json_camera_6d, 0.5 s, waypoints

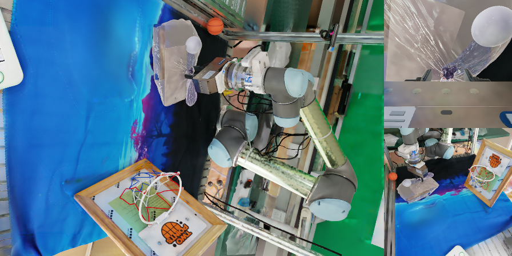R 1 -191 965, -79 -21 58, 57 -60 56, 51. Camera 661, 78 20 -59
{"arm": {"position": [0.001, -0.191, 0.965], "rotation": [-0.234, -0.771, -0.593, 0.567, -0.603, 0.561], "gripper": 0.051}}

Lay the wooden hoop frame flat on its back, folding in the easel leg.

{"arm": {"position": [0.052, -0.132, 0.899], "rotation": [-0.282, -0.678, -0.679, 0.548, -0.695, 0.466], "gripper": 0.052}}
